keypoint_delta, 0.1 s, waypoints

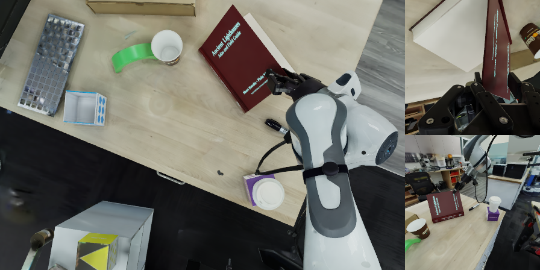R 193 842 189, -41 72 56, -90 -41 -14, 44. Camera 1026, 0 100 4, 100 0 0

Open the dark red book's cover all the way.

R452467466509505492515533468
